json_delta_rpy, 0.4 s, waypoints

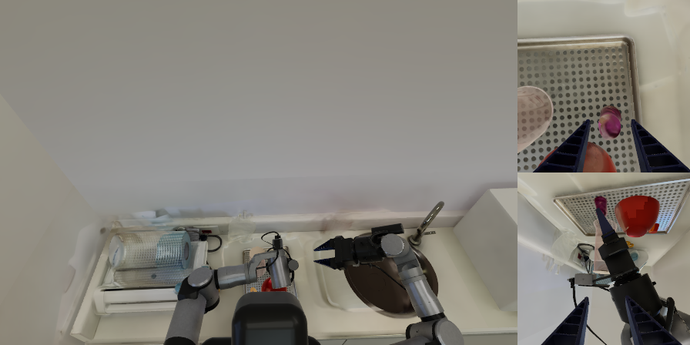R 394 -218 225, 19 78 -59, -98 16 -11, 42. L 441 -97 47, 47 -11 -87, 0 -99 12, 48. Camera -86 -21 1191, 69 1 -72, -2 -100 -3

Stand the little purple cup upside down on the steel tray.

{"right": {"rotation": {"roll": 0.0, "pitch": -0.1, "yaw": 0.1}}, "left": {"position": {"x": 0.0, "y": -0.5, "z": 23.5}, "rotation": {"roll": -0.1, "pitch": -0.1, "yaw": 0.0}}}
